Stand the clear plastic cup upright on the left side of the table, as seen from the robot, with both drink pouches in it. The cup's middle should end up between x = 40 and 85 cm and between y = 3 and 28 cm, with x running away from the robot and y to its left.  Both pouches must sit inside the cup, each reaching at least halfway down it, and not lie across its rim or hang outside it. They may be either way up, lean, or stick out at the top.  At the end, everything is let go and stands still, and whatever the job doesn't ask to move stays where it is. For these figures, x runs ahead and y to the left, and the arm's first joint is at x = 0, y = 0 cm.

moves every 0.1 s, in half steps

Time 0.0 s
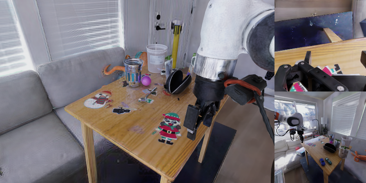C531 R540591340497599489428490431088e654495316

R495468536504496503460
R490438569509492504460
R485408603513490507460
R485392624515488507465
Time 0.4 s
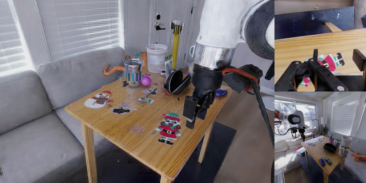C531 R538584348494600492430490429060e654495317

R486392632515486507475
R487400636515484505485
R487420626514486503495
R485440613512486502500
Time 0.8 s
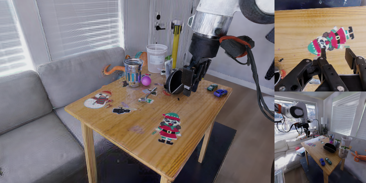C531 R537570367489599500435492424040e653495318

R483454605512488500500
R487468577508490500500
R486472579508490500500
R487474587508490500500
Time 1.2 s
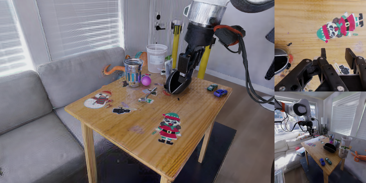C531 R535566378487599503438494421040e650495321

R486472601510490502500
R487476583510492502500
R484482589510492502500
R479484594512490502500
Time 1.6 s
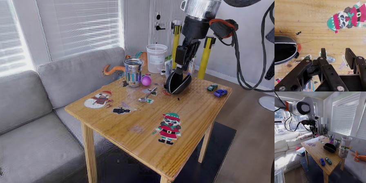C531 R534563389486599506441496419040e646494324

R477486605513490505500
R480488588509492504500
R481492592509492504500
R481494596511490504500
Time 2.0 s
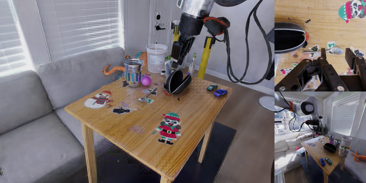C531 R532563401483598509444498417040e642495328

R478494608513490505500
R482494588512492502500
R481494592512492502500
R481494596512490502500
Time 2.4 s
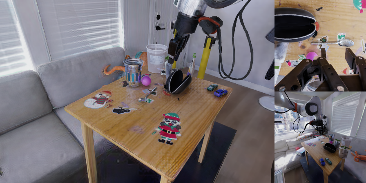C531 R530563412481597512446500416040e638495332

R478494608513490505500
R484494591511492504500
R481496594509492504500
R481494596511490504500
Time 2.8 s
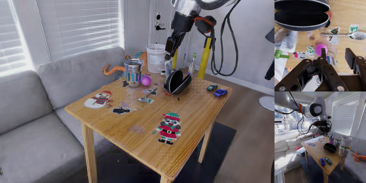C531 R529564423479597515449503414040e635496336

R478494608511490504500
R480494588509492504500
R478494589509492504500
R475494593509490506500
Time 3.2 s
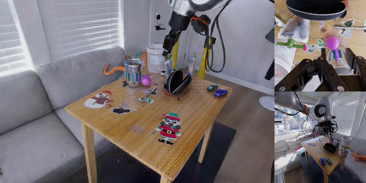C531 R528565435478596519451506413040e630497341

R473494605511490508500
R478494587507492507500
R478494591507492507500
R475494595509490508500
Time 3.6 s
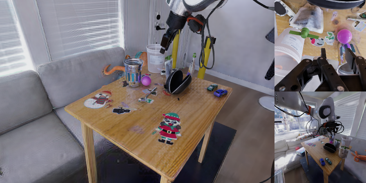C531 R526565448475594522454509411040e625500347

R473492605511490508500
R476494587509492506500
R477494583509492506500
R476492579507492506500
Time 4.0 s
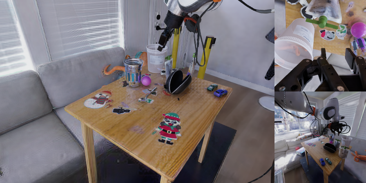C531 R524566459472593525457511410040e621503352

R477490575507492507500
R480490571507492506500
R481492562507494506500
R483492554507494506500
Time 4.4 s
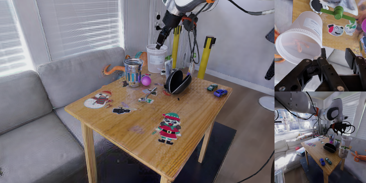C531 R523566467471592526459513410040e618506357

R485490546505494505500
R487490536503496505500
R487490534503496505500
R489490533
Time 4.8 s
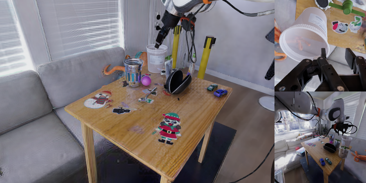C531 R522566470470591527459513410040e617508359

R489490533
R492492531
R493492527
R494492521
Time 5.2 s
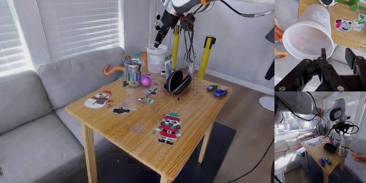C531 R522566473469591528460514410040e616509361

R494492517
R495490513
R496492511
R496492509
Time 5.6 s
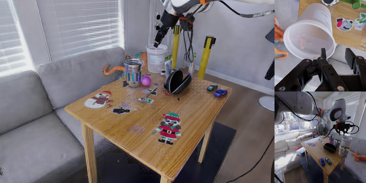C531 R521566474469591528460514410040e615509361

R496492509
R498494508
R499496506
hold
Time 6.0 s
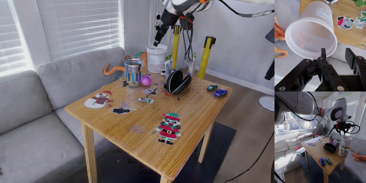C531 R521565475468591527461514409040e615510362

hold
hold
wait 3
R495520495
R489542492
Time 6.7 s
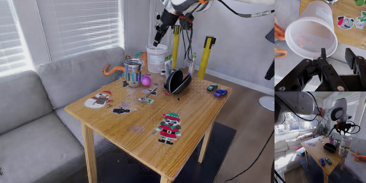C531 R521566475468591527461513409040e614511363

R482560498
R479566504
R478560508
R480550508
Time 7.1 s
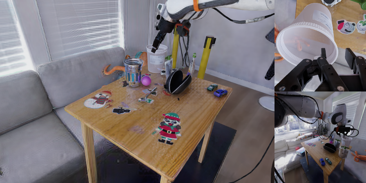C531 R518574476469592526461513409040e612513365

R482538507
R485524503
R485518501
R485514501
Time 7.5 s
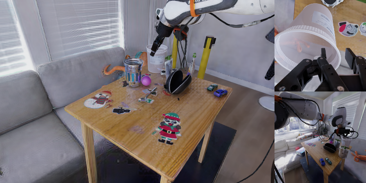C531 R517579477469592526461513409040e611515366

R485514501
R485514501
R485512501
R488504500
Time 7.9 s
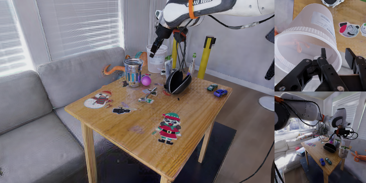C531 R517581478469592526461513409040e610515367

R490498498
R490494498504500503460
R491494496504500503460
R491494496504500503463
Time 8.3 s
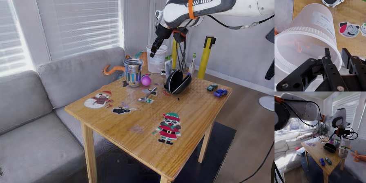C531 R517581478469592526461513409022e610515367

R493496496504500503473
R492496498504500503483
R492496498504500503493
R495498497504500503495
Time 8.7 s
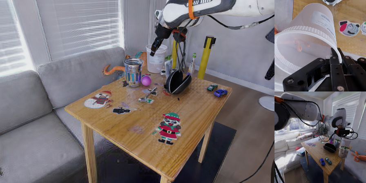C531 R516580478469591526461513409005e610515367

R496498497502500502495
R501502496502500500495
R503502496
R505502495
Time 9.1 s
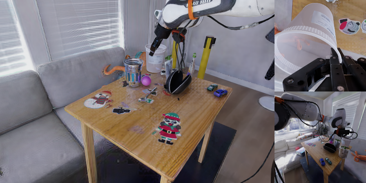C531 R515580478468591527461514409005e610515366

R505500495
R505498495
R507498495
R505498497
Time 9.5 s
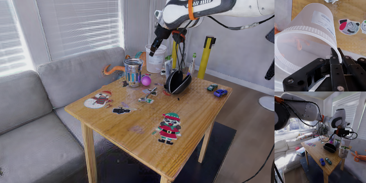C531 R515581477468591527461514409005e610515366

R505498497
hold
hold
hold
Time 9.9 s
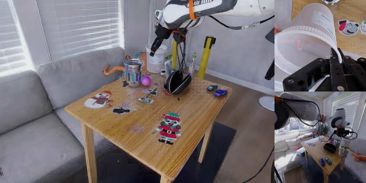C531 R516580477468591527461514409005e611514366

hold
hold
R500452502
R500402502
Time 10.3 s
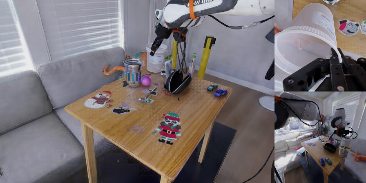C531 R516578477468590528461515409005e611514365

R500358502
R500334500
R499330504
R500336508
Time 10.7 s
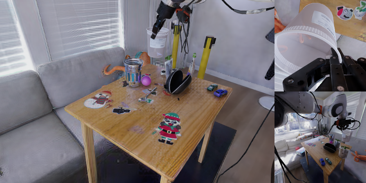C531 R516554475467590528462515409005e612513364

R499360484496498499495
R496382460498492500495
R494432438498486500495
R496468420496484497495
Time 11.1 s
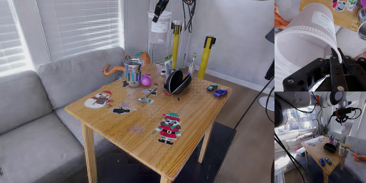C531 R517536470466590528464514408005e612512364

R503492405496480497495
R511504416497482495495
R515508413499482496495
R518508410500480498495
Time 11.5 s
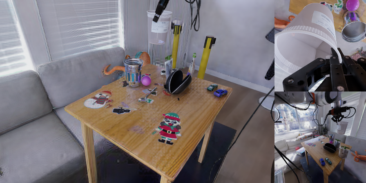C531 R516534458465591524471513405005e617507357

R517508404500478498495
R517508418500482500495
R517506416500482500495
R516506411500482502495
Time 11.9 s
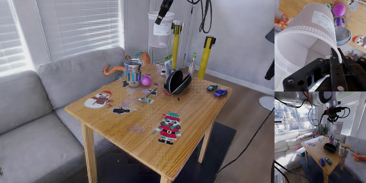C531 R518534445464591521480514403005e624501348

R513506405500480502495
R510504418500482502495
R509504416499482504495
R509502414499480504495
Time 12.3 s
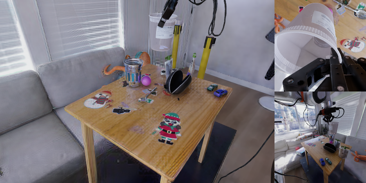C531 R519535432463591518488515402005e630497341

R509502406497480504495
R506500422497482505495
R506500420497482505495
R505502415499480506495
